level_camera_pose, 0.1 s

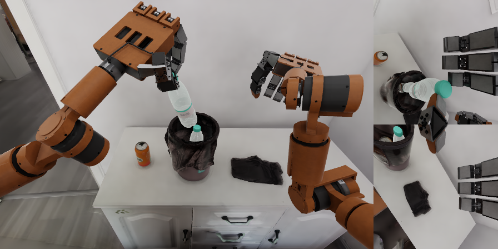R 280 314 573, -38 93 1, -92 -37 -15, 63, tips -134 -47 135, -162 -118 133, -143 -149 130, -118 -174 117. L -42 205 474, 8 94 34, -25 -31 92, 27, tips -134 63 126, -133 105 124, -98 120 122, -73 143 110. Base. Head -8 38. Camera 695, 0 62 79, 100 -1 0
R570579393462593501408463485063t500500500i500500500m500500500r500500500 L489551368508594534475469592027t500500500i500500500m500500500r500500500 B500500500 E500500

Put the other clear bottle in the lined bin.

Rm499500500 L495552366510593534484468593025t500499500 E500499
